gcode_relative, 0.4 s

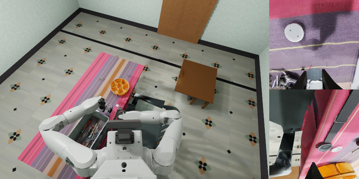R 485 52 73, 52 3 -86, 20 97 16, 0. L 523 239 46, 0 1 -100, -89 46 1, 20. Camera -108 -27 1422, 54 -3 -84, -2 -100 3

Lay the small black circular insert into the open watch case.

T2 G91 G1 X-0.4 Y0.4 Z-0.3 A0.0 B0.0 C0.0 S16.5
